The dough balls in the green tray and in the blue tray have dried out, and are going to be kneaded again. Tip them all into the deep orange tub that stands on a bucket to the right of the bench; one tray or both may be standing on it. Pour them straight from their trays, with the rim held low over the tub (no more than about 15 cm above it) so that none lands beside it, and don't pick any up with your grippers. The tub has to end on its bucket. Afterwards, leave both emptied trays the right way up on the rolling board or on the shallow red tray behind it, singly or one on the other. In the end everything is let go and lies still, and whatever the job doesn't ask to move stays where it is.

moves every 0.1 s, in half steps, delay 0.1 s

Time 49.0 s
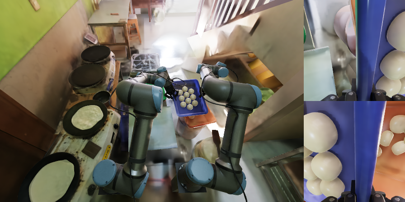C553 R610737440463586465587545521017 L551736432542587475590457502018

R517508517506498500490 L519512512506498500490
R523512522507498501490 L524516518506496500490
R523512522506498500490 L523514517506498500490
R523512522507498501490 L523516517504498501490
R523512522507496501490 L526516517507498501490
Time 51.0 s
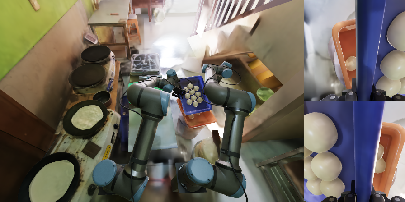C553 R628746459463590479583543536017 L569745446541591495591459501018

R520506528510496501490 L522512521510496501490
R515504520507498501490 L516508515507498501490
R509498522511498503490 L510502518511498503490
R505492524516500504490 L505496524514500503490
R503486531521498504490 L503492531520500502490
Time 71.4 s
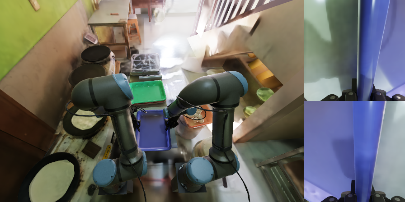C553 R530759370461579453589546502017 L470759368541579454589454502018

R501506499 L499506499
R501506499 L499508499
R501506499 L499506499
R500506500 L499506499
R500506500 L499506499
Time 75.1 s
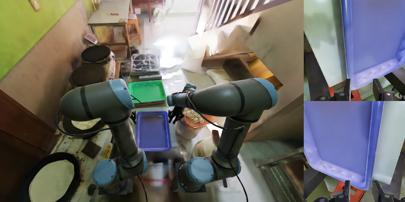C553 R536733373461579452589545502036 L462733370541578454589454502037

hold
hold
hold
hold
hold
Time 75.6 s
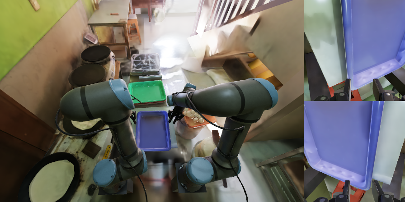C553 R536733373461579452589545502036 L462733371541579454589454502037

hold
hold
hold
hold
hold
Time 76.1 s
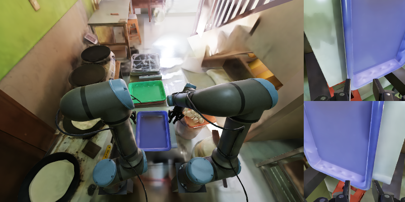C553 R536733373461579452589545502036 L462733371541579454589454502037

done
